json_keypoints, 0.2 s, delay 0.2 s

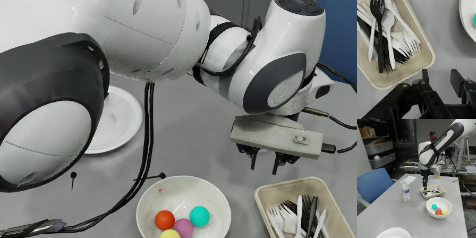R 656 -130 137, -1 1 -100, -37 93 1, 36. Camera 105 -353 835, 56 43 -71, 61 -79 0
{"arm": {"points": [657.2, -131.0, 257.5, 666.8, -155.8, 137.1, 646.0, -103.5, 137.8]}}

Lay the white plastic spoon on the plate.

{"arm": {"points": [692.9, -208.6, 206.5, 701.9, -227.9, 86.5, 683.2, -189.2, 86.6]}}
